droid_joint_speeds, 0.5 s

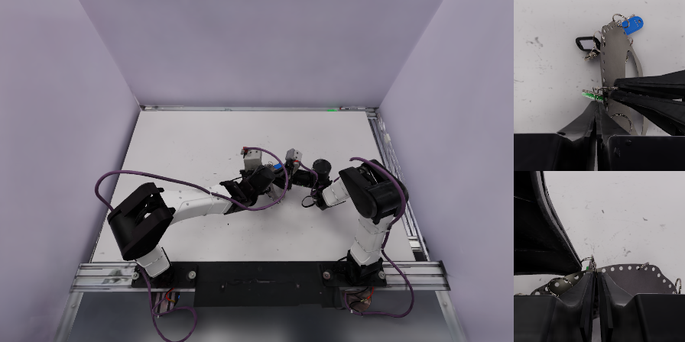R joints 20 112 34 74 -53 1, 324 -38 93, 27 96 -5, 96 -28 -7, 2. L joints -55 98 57 -2 -33 -45, 308 -7 93, 80 -18 -57, -5 -97 25, 2. Camera -110 11 854, 52 -1 -86, -1 -100 0

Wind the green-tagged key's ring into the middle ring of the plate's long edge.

[0.00, 0.00, 0.00, 0.00, 0.00, 0.00, 1.00, 0.00, 0.00, 0.01, -0.01, 0.00, -0.01, 1.00]
